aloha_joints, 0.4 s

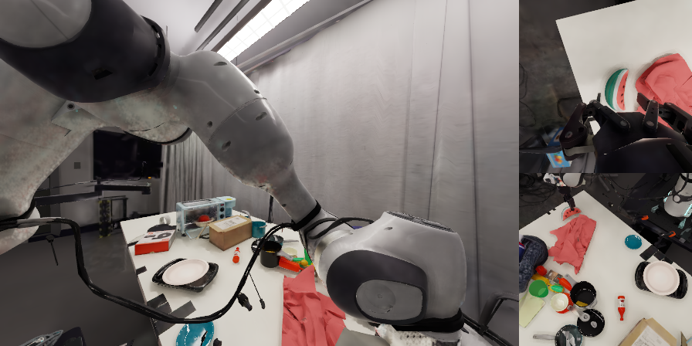R joints -30 36 -12 -104 12 139 -39, 482 -425 68, -1 1 -100, 17 99 1, 82. Camera 182 -409 480, 72 69 -3, 69 -72 2
[-0.521, 0.632, -0.215, -1.820, 0.201, 2.425, -0.677, 0.92]

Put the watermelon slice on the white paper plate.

[-0.530, 0.710, -0.202, -1.791, 0.221, 2.486, -0.689, 0.92]
